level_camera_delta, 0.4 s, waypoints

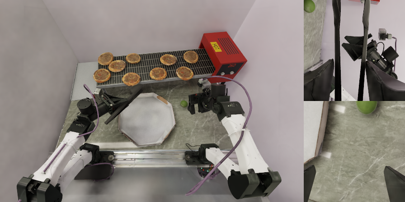R 251 657 363, -26 75 61, 95 7 31, 85. L -130 604 355, 72 16 67, 7 -98 16, 40. Camera 856, 1 86 51, 100 -1 0

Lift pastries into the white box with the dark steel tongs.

R500500500 L494517505501498501499
